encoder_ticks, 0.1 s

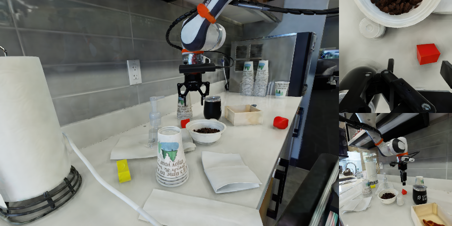R joints 1 9 3 -124 0 132 44, 552 34 112, -2 1 -100, 65 76 -1, 70. Camera 44 558 302, 76 -58 -30, -62 -79 -6
2054,2154,2080,641,2049,3550,2544,70

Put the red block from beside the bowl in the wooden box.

2086,2238,2075,712,2039,3573,2465,69
